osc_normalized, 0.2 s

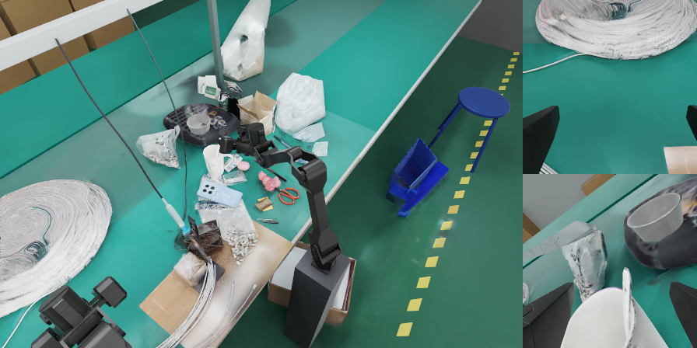R 549 -432 148, 97 3 -24, -11 -83 -55, 64. L 355 289 274, 77 -1 -64, -2 -100 0, 86. Camera -142 250 1052, 39 -53 -75, -80 -60 0

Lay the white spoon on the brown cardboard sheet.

[0.073, 0.004, -0.044, -0.032, 0.009, 0.021, -0.18, 0.000, 0.000, 0.000, 0.000, 0.000, 0.000, -1.00]
